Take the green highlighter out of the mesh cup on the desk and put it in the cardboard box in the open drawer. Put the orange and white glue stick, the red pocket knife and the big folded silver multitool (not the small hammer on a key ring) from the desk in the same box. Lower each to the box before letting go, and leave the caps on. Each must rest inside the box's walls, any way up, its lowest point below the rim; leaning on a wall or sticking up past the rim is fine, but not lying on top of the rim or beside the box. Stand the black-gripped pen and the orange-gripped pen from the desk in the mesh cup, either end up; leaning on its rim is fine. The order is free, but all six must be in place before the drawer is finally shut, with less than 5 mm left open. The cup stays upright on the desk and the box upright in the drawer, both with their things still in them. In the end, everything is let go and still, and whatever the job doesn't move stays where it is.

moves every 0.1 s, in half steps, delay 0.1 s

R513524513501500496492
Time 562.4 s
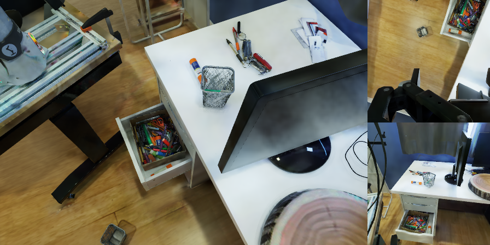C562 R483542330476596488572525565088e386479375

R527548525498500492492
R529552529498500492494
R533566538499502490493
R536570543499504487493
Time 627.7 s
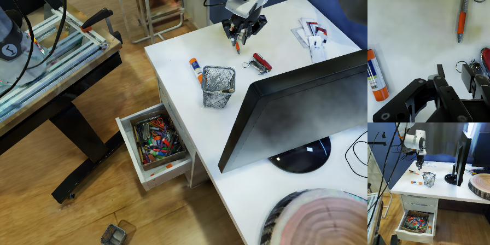C562 R545646402501600510599498515030e446521363

R523520549534508510500
R518516538528506509500
R516514534526506508500
R513512532523506508500
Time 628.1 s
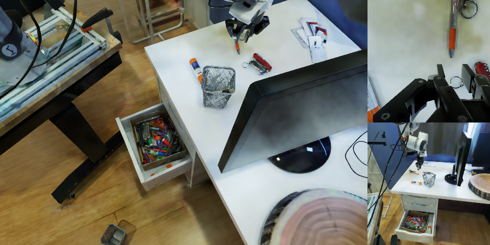C562 R547648408500598520599498511030e449526361

R511512531523506508500
R512512529524504506500
R512512529524504506500
R510510525522504507500
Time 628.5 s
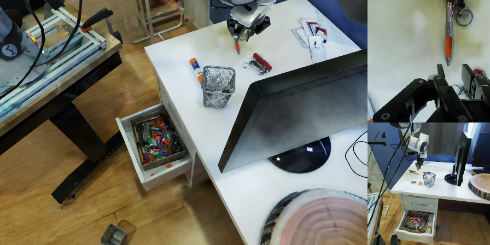C562 R549649410499597526600498509030e450529360

R509506520518504505500
R506504516516502505500
R503502514514502504500
R503502514514502504500
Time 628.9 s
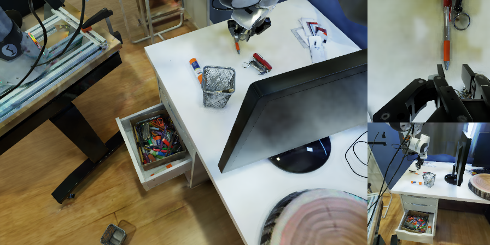C562 R549650412499596529600498509030e451531359

R501502513513502506500
R502502508511502505500
R501504503507500504500
R499502502
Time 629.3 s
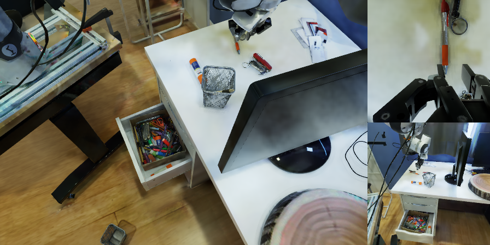C562 R550650413499594533600499507030e451533358

hold
R498498503
R496496502
hold
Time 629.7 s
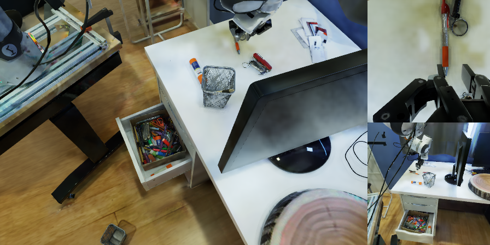C562 R550651413497594535600500508030e451534358

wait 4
R501518506
R503536514
R503556521498498499500
R506566523
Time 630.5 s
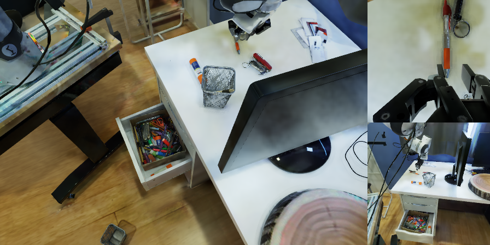C562 R549652414496594535600501508030e452535358

R511560519
R516554515
R520546510
R521542509499500494500
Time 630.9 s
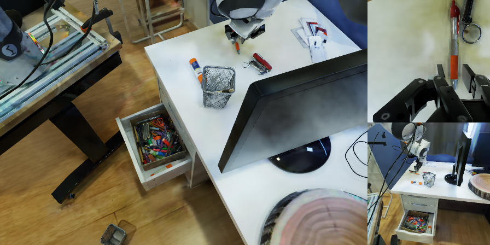C562 R548659418494594535600503509030e453539360

R520534506499500494500
R518530505497500493500
R517530504497500493500
R515526503497500493500
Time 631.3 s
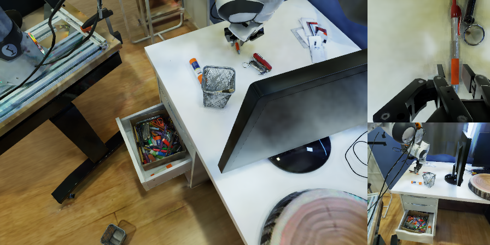C562 R548663419494593535600503509030e454542361

R515526503497500493500
R513526502497500493500
R514524500498500492500
R514524500498500492500
